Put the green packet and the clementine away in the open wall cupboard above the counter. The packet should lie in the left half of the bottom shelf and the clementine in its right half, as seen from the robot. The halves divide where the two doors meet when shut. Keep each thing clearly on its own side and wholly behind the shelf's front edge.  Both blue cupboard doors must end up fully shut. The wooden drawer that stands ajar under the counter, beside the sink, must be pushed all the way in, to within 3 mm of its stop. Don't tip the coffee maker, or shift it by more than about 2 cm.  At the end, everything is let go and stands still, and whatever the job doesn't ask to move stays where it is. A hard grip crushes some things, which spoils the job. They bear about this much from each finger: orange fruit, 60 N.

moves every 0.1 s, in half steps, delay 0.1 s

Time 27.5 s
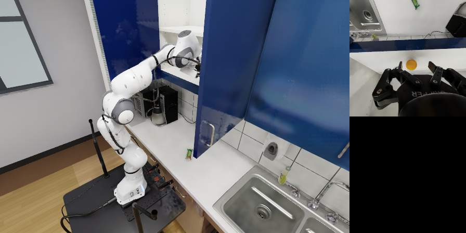C533 R548598502546581536441498581087e427599419

R417526438494504500500
R433522448494506500500
R442542455488506493500
R450562461485508489500
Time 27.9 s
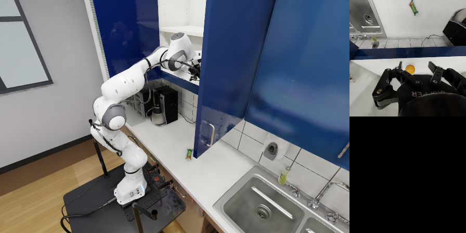C533 R538601496545581536440498580087e419600411

R454582466481508483500
R469562474485508485500
R479566477485508481500
R487570481485508479500
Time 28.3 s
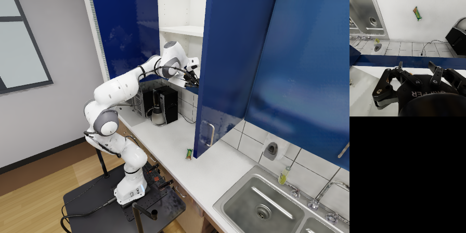C533 R533610494548582531439506579087e413603406

R493584484481508475500
R495592488481508475500
R497594488481506473500
R499592488481506473500
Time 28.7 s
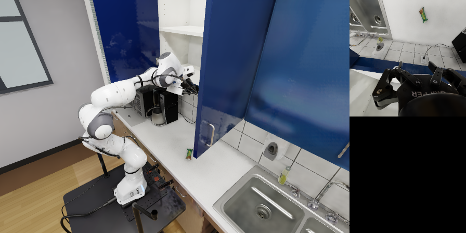C533 R532625494556579525438519577087e407605403

R501562486485506477500
R501560486485504479500
R503560486485502477500
R505572488483502475500
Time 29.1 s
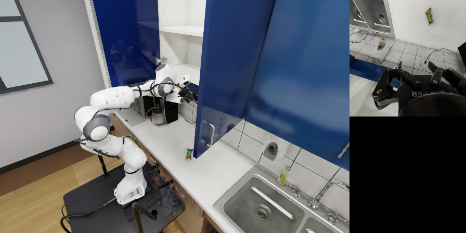C533 R531636494561576522438528574087e403607402

R505552488487504479500
R505556488487502481500
R505558490487500481500
R507570490485498479500
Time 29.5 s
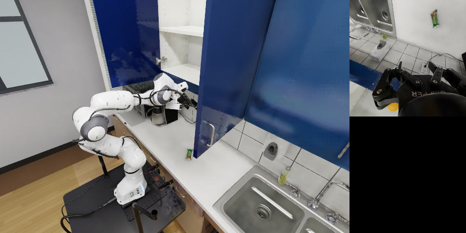C533 R531648495565573520438537569087e400608403

R507552490487502481500
R507556490487500483500
R508558492487498483500
R508570492485496483500
